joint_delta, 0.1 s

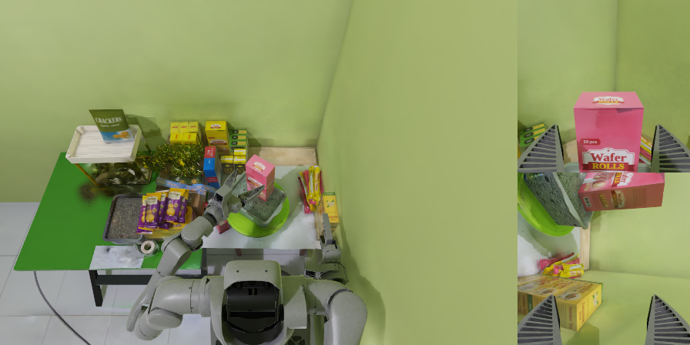R joints -144 17 14 -168 -81 19 3, 294 -254 308, 94 1 -34, 34 2 94, 119. L joints 68 31 -2 -161 -45 57 7, 473 33 368, 80 -54 -25, -56 -83 0, 119. Camera -127 -32 1422, 51 2 -86, 1 -100 -2

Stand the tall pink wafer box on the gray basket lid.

L521512485494490484498501
